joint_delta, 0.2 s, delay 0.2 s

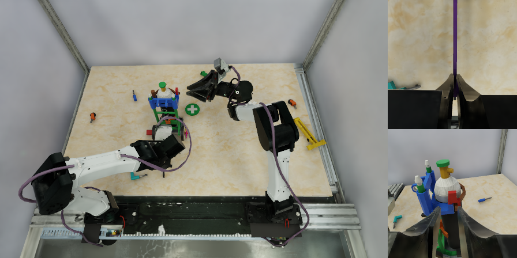R joints 20 121 71 83 -63 37, 414 -1 241, 8 96 26, 99 -5 -13, 23. L joints -57 80 48 -38 -29 -48, 197 109 69, 55 0 -83, -6 -100 -4, 5. Camera -158 -46 946, 49 4 -87, 1 -100 -4

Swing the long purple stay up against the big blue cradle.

R500500500500500500499 L509519491521540507495
